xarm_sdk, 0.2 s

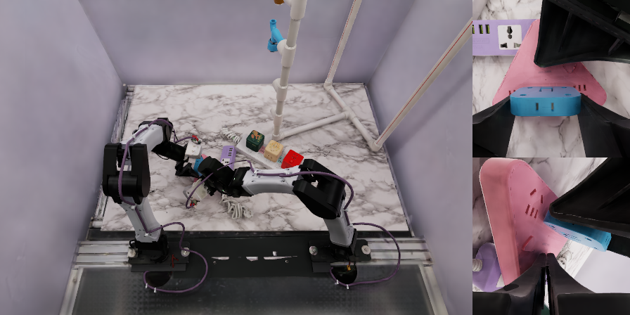R 284 135 69, 47 52 -71, 52 49 70, 0. L 296 179 79, -13 -82 -55, -99 17 -2, 65. Camera -168 44 968, 49 0 -87, -1 -100 0
right.set_servo_cartesian([284.3, 135.2, 69.0, 135.4, -2.4, 135.5])
right.set_gripper_position(0)
left.set_servo_cartesian([295.6, 179.0, 79.0, -177.6, -56.3, -101.8])
left.set_gripper_position(637)

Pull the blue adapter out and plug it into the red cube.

right.set_servo_cartesian([274.9, 118.8, 45.7, 138.2, -2.0, 135.4])
left.set_servo_cartesian([300.2, 183.0, 123.5, -173.8, -59.4, -103.4])
left.set_gripper_position(241)
